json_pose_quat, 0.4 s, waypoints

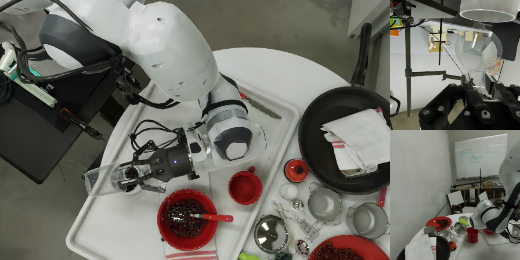R 388 -152 202, -66 -75 -3, 75 -65 -11, 26. Camera 561 -108 1120, -10 15 -98, 82 57 0
{"arm": {"position": [0.388, -0.152, 0.202], "rotation": [0.252, 0.637, 0.333, -0.648], "gripper": 0.026}}

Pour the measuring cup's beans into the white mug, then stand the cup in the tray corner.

{"arm": {"position": [0.388, -0.154, 0.200], "rotation": [0.249, 0.638, 0.333, -0.649], "gripper": 0.000}}
